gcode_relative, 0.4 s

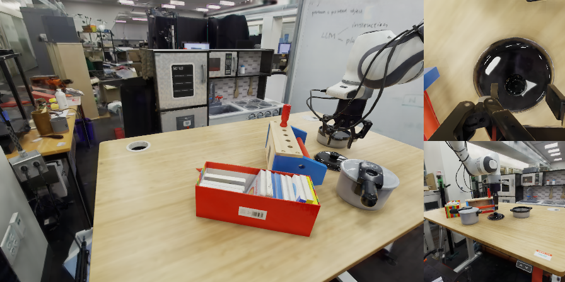R 568 -73 74, -1 -2 -100, -82 -57 2, 58. Camera 249 639 392, 77 -46 -45, -51 -86 2

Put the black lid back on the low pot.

G91 G1 X0.5 Y0.0 Z0.4 A0.0 B0.0 C0.0 S57.9
